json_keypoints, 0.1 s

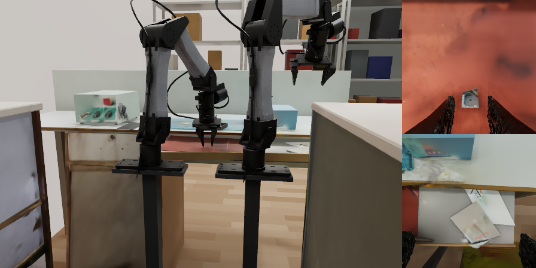R 275 -340 255, 48 2 -88, 2 -100 -2, 94. L 275 12 23, 19 -1 -98, 0 -100 1, 32. Camera -828 -113 300, 97 13 -21, 14 -99 0
{"right": {"points": [217.8, -342.6, 360.0, 274.1, -283.0, 255.5, 276.2, -396.9, 253.8]}, "left": {"points": [252.9, 13.3, 140.7, 275.2, -13.9, 23.1, 275.1, 38.3, 22.5]}}

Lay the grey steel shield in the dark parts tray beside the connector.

{"right": {"points": [217.9, -342.5, 360.1, 274.2, -282.9, 255.6, 276.3, -396.8, 253.9]}, "left": {"points": [253.9, 13.3, 131.7, 273.5, -12.7, 13.3, 273.4, 39.9, 13.4]}}
